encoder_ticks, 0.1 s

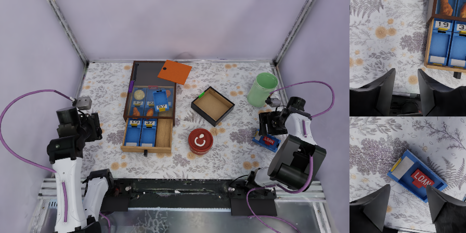R joints -28 81 49 -40 -16 -33, 249 -403 77, 40 11 -91, 15 -99 -5, 62. L joints 11 40 53 -59 5 4, 184 335 220, 71 6 -71, 9 -100 1, 38. Camera -174 -3 966, 49 3 -87, 1 -100 -2
1729,2966,2604,1592,1864,1676,62,2175,2501,2654,1377,2109,2092,38

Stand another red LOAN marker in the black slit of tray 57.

1736,3023,2642,1582,1975,1843,62,2175,2501,2654,1377,2109,2092,38
